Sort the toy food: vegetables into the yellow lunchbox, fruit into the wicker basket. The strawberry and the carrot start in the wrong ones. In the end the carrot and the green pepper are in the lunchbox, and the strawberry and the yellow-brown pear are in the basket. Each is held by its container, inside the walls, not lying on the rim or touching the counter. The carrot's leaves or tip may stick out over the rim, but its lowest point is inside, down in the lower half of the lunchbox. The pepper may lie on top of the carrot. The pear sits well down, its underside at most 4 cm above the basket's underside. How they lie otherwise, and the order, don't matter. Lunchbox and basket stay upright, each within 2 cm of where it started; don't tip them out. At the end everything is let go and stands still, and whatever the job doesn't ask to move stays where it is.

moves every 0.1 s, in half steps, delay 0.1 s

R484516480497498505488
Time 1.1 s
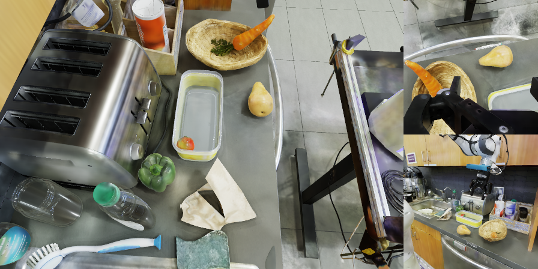C563 R534587371529594484474492404087e623492343

R467534462494496511488
R454548447492494517491
R447556433490492518500
R446560429487490520500
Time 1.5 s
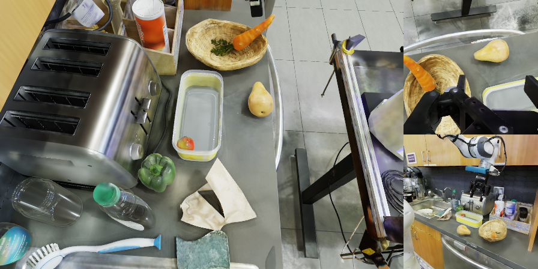C563 R530591367525595483475490404075e622492343

R447556431487490520500
R447556433487492522500
R447556433487492522500
R449554434487492522500
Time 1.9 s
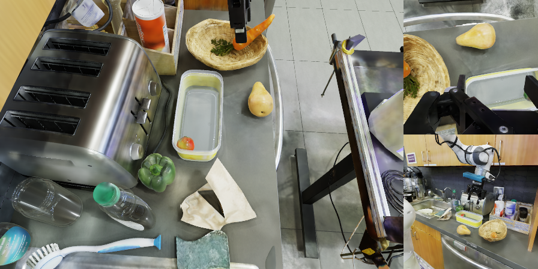C563 R521600357516597479482482403075e619493342

R447554433487492522500
R446556431487492522500
R447554433487492520500
R447556433487490520500
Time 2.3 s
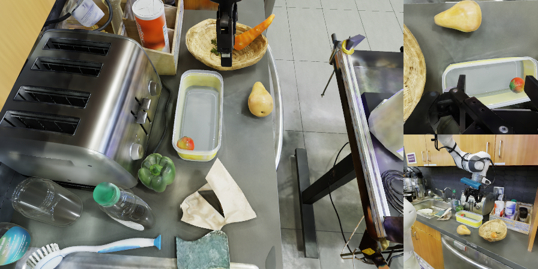C563 R514608347508597475487476404075e615493341

R447556435487490522500
R446554437489492522500
R447556435489492522500
R447554435489492520500
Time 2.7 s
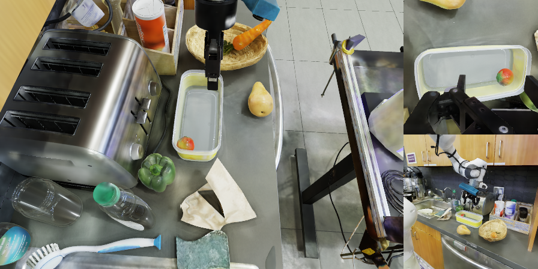C563 R507615339500596471493471405075e610494340

R450552440490492518500
R461538455491494514500
R465534464493494513500
R468526468493496513500
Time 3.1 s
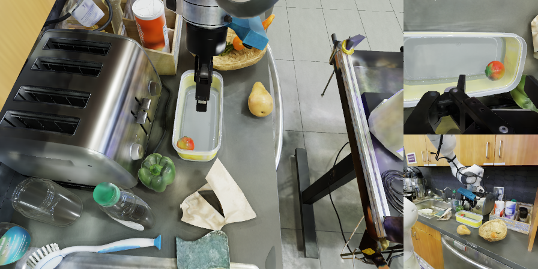C563 R501623331494594467499467406075e603496339

R466522468493496513500
R470520471494496511500
R471516473494496511500
R474514478496498509500
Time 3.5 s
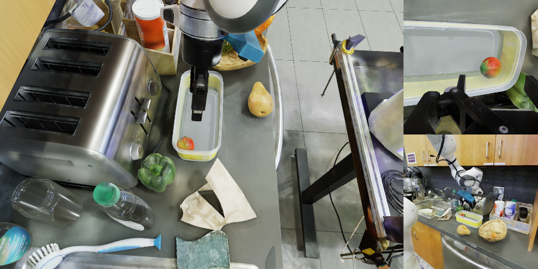C563 R498626328491593465502465406075e601498338

R474512480496498509500
R476510480496498507500
R476510480496498507500
R477510483496498507500
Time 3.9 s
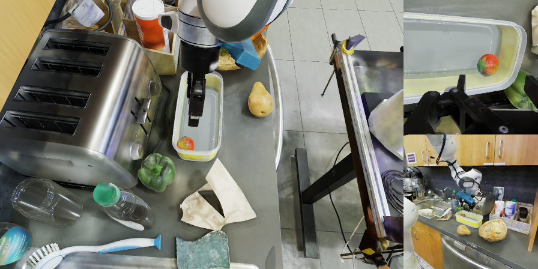C563 R496628326489593464504464407075e598498338

R481508486496498507500
R484504490497500505500
R487502493
R487500493
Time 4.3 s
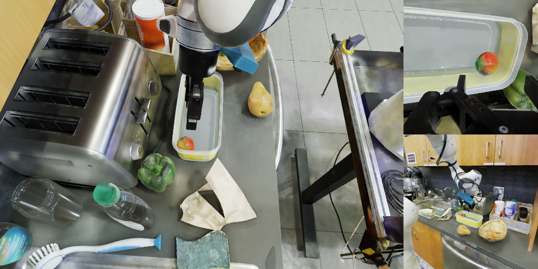C563 R495629324488592463505463407075e597499338

R489498494
R489498494
R491500494
R493500494
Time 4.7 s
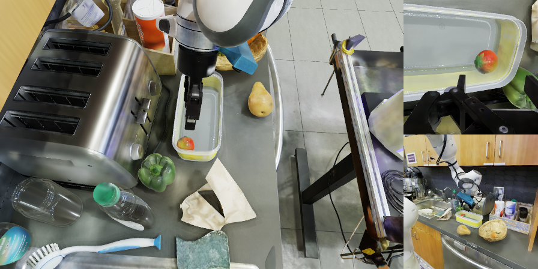C563 R495629324487592463505463407075e597499338

R497502497
hold
hold
hold
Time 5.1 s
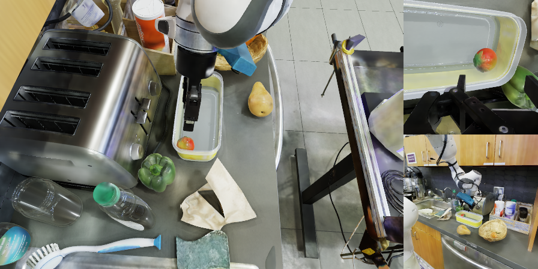C563 R494629323486592462505463407075e596499338

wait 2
R500528502504500501500
R498560502510500500500
R500560502510500500500
R501568494508500500500
R500564492506500499500
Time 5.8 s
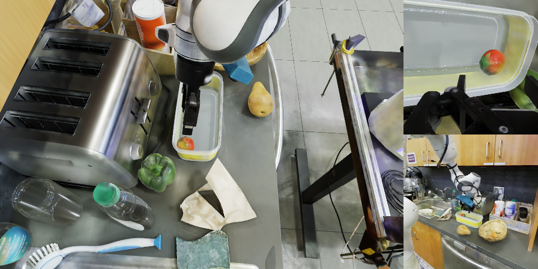C563 R493635324486593465505466406075e593501337

R496558489
R494556489
R494554490
R495552495
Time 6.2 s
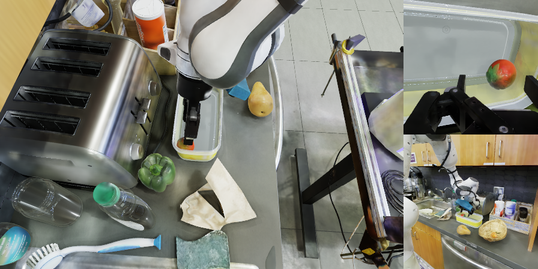C563 R493644322486594467505468405075e587504336

R494538499
R496524501
R496508501
R498502502
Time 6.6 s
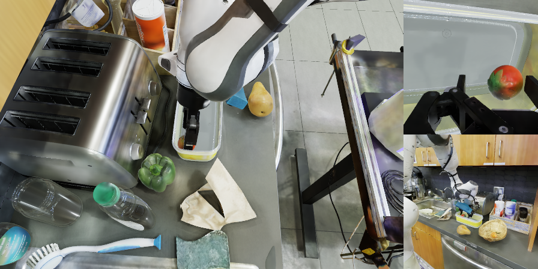C563 R493649322486594468505468405075e583507336

R498498502500500500460
R498496502500500500460
R500498502500500500460
R502498502500500500460
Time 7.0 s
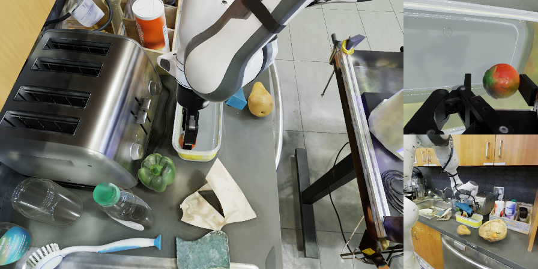C563 R492649322486594468505468405057e583507336

R502500502500500500460
R502500500500500500460
R504500501500500500460
R504500501500500500460
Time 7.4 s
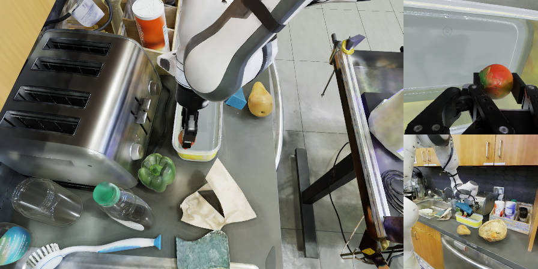C563 R492649322486594468505468405041e583507336

R504500501500500500460
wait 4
R505482503
R507464504
R509438506
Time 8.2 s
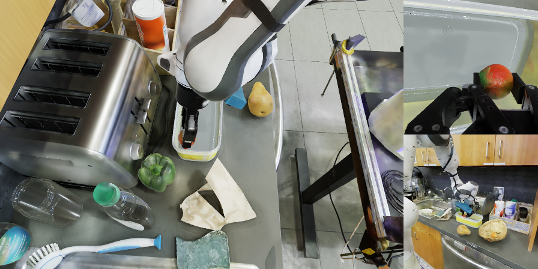C563 R492649322485593468505468405041e584507336

R512412509
R520396511
R526390512
R530390511499502494490
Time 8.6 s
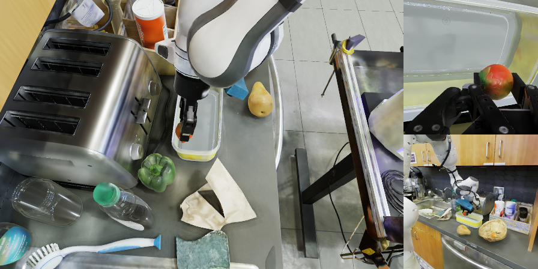C563 R491638323483593467507468405041e591503336

R532392511500502492490
R529422508502502492490
R525452506502502492490
R522478503502502492490
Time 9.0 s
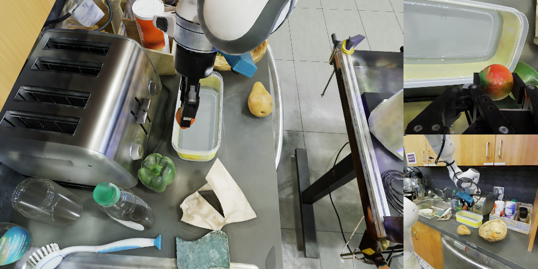C563 R493625324483593467507468406041e599498337

R520492502502502492490
R516496501502502492490
R514494503502502492490
R510492500501502494490
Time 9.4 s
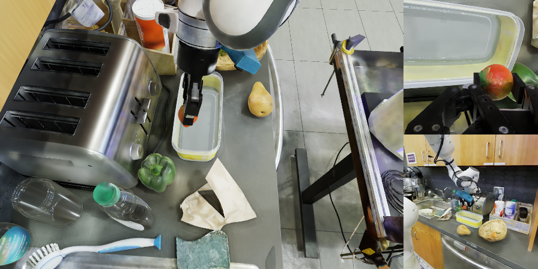C563 R494625324485593468506468405041e600498337

R506492499
R502492498
R500496498
hold
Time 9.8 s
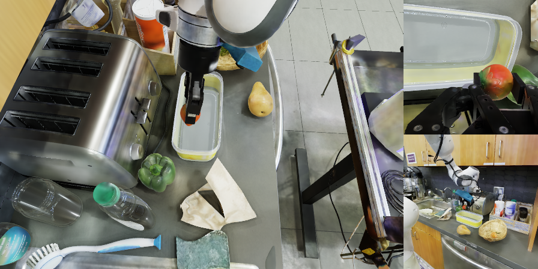C563 R495624324486594468505468405041e601497337

hold
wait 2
R513496525504494499490
R528488551509486498490
R541478573513482497490
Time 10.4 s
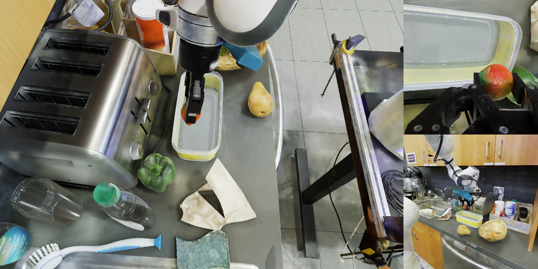C563 R496624325487594469506470405041e602497337

R535478563511484498490
R539474566511482498490
R542474569511478498490
R548474578513476497490
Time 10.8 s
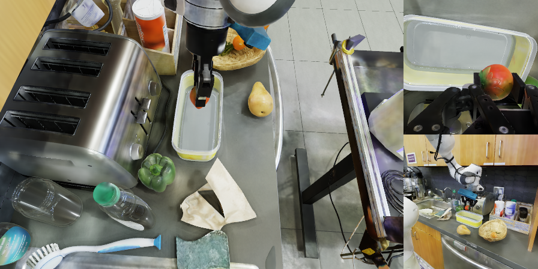C563 R501621335492596475512476404041e606496339

R537478563509480498490
R534482569511478498490
R533486575511476498490
R537488586513472497490
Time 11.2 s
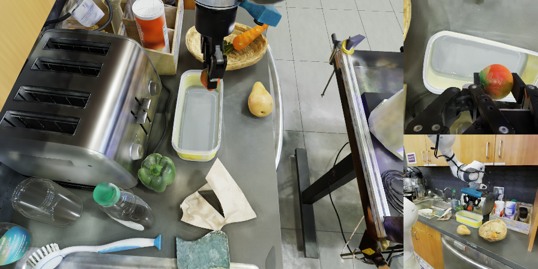C563 R507618345496598480520481404041e610494340

R528490568511478498490
R521498572511476498490
R516504575513474499490
R516510587513472497490
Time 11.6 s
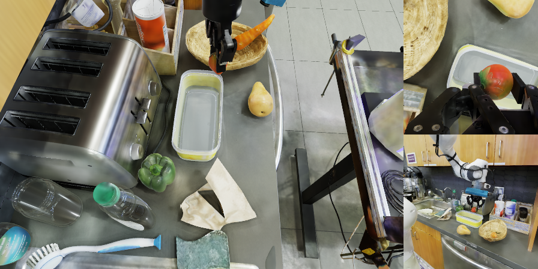C563 R511618357500599487528487405041e612494342

R511510572511478498490
R502520574509478496490
R495528579511476496490
R489538588513472495490
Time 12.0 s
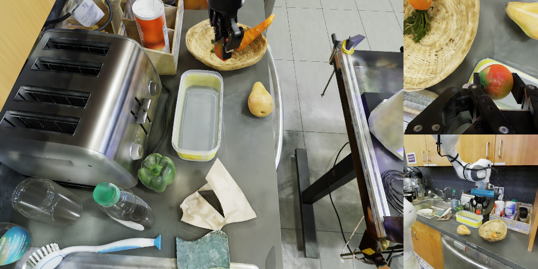C563 R515619369503600494538493408041e611494343

R484532574511476496490
R477538577511476498490
R472544582513474499490
R470550592515472499490
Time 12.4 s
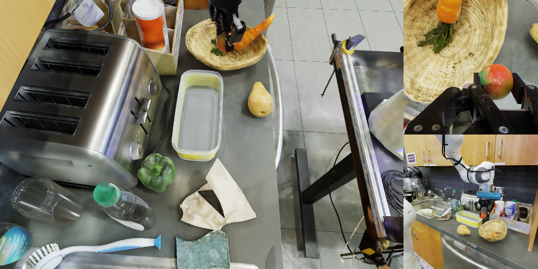C563 R516623378507600500545497411041e607495345

R469542575510478500490
R471556559508482500490
R470562543506486501490
R472568535503488503490
